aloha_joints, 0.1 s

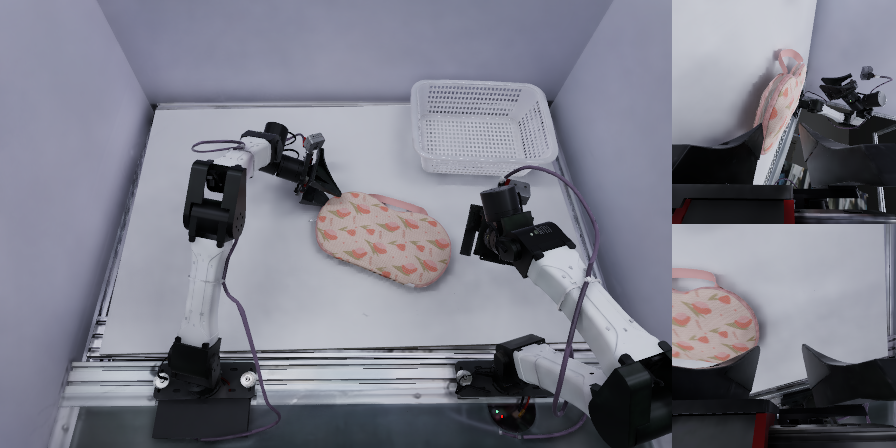R joints 16 60 45 -42 18 26, 239 -274 126, 55 -15 -82, -26 -97 1, 68. L joints -13 144 111 -46 69 -11, 413 47 64, -15 -92 -35, -5 -35 94, 57. Camera -167 42 954, 49 0 -87, -1 -100 0
[-0.229, 2.514, 1.944, -0.809, 1.212, -0.190, 0.65, 0.274, 1.050, 0.782, -0.737, 0.308, 0.452, 0.78]

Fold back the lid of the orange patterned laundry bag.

[-0.251, 2.474, 1.949, -0.815, 1.213, -0.197, 0.65, 0.281, 1.053, 0.786, -0.739, 0.308, 0.461, 0.78]
